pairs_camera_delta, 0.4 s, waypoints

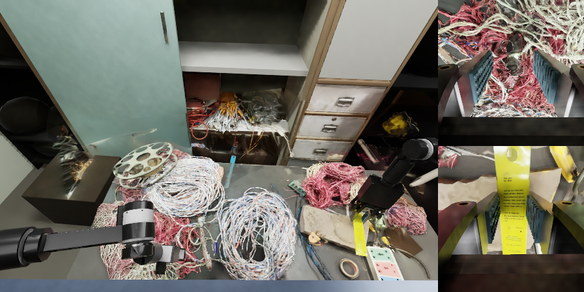R 533 278 800, -4 78 63, 93 26 -27, 26. L -165 367 712, -2 46 89, -100 -7 1, 44. Base. Camera 836, 0 -71 -70

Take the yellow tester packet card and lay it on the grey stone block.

R: position x=-1 y=+7 z=+7 grip=-11 | L: position x=-3 y=+18 z=+14 rotation rx=+0.1 ry=+0.5 rz=+0.3 grip=-1 | base forward=+0 left=+0 turn_left=+0.0
